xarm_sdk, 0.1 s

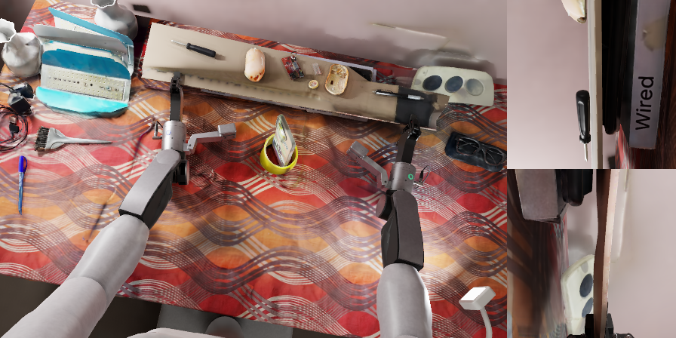R 647 -380 53, 99 -16 0, 0 0 100, 8. L 641 246 55, 98 19 0, 0 0 -100, 8. Camera 156 18 850, 33 -1 -95, 17 -98 7
right.set_servo_cartesian([646.6, -379.6, 53.3, 90.0, -0.1, 80.6])
right.set_gripper_position(96)
left.set_servo_cartesian([640.8, 245.6, 54.6, -90.0, -0.3, -79.0])
left.set_gripper_position(92)

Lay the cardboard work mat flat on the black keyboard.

right.set_servo_cartesian([647.0, -378.6, 53.1, 90.1, -0.1, 81.1])
right.set_gripper_position(387)
left.set_servo_cartesian([640.8, 245.5, 54.6, -90.0, -0.3, -78.6])
left.set_gripper_position(377)
